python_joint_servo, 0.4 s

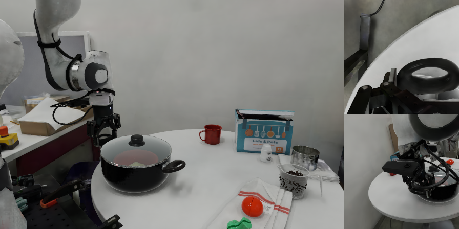R joints 41 23 -5 -138 4 160 112, 406 281 104, 0 0 -100, 98 19 0, 83. Camera 13 -484 440, 68 69 -26, 71 -70 0
arm.servo_j([0.710, 0.405, -0.092, -2.405, 0.076, 2.786, 1.946])
arm.gripper.move(0.083)

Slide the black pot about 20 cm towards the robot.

arm.servo_j([0.708, 0.453, -0.086, -2.381, 0.085, 2.807, 1.939])
arm.gripper.move(0.088)
